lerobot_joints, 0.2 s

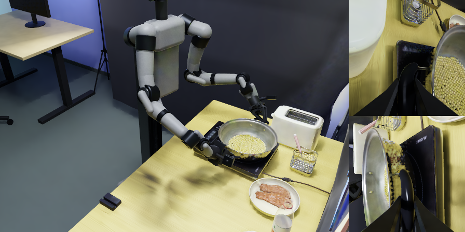R joints -20 15 -10 -64 53 61 -31, 572 -74 130, 29 83 -48, 8 -52 -85, 14. L joints 20 1 22 -123 25 61 -11, 520 258 135, 76 -20 -61, 15 -87 47, 19. Torso joints 720. Base. Camera 1218 -1015 1107, -61 56 -56, 68 73 0
{"right_j1.pos": -20.0, "right_j2.pos": 15.4, "right_j3.pos": -9.9, "right_j4.pos": -64.3, "right_j5.pos": 53.2, "right_j6.pos": 60.7, "right_j7.pos": -30.9, "right_grip.pos": 16, "left_j1.pos": 20.5, "left_j2.pos": 1.3, "left_j3.pos": 21.9, "left_j4.pos": -123.0, "left_j5.pos": 24.6, "left_j6.pos": 61.4, "left_j7.pos": -10.7, "left_grip.pos": 21, "t1.pos": 720.0, "forward.pos": 0.0, "left.pos": 0.0, "turn_left.pos": 0.0}

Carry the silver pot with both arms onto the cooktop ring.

{"right_j1.pos": -20.8, "right_j2.pos": 14.7, "right_j3.pos": -10.6, "right_j4.pos": -62.0, "right_j5.pos": 51.2, "right_j6.pos": 59.7, "right_j7.pos": -32.7, "right_grip.pos": 0, "left_j1.pos": 20.5, "left_j2.pos": 1.6, "left_j3.pos": 21.5, "left_j4.pos": -121.6, "left_j5.pos": 24.1, "left_j6.pos": 59.9, "left_j7.pos": -11.2, "left_grip.pos": 0, "t1.pos": 720.0, "forward.pos": 0.0, "left.pos": 0.0, "turn_left.pos": 0.0}
